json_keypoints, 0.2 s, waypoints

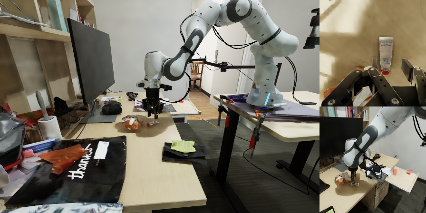R 676 34 50, 1 1 -100, -67 74 0, 48. Camera 740 813 397, -12 -93 -35, -99 13 0
{"arm": {"points": [674.4, 32.5, 170.1, 698.3, 8.8, 50.0, 652.9, 58.9, 50.1]}}

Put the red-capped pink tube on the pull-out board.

{"arm": {"points": [676.8, 31.2, 169.3, 699.1, 6.7, 49.1, 653.3, 56.8, 49.5]}}
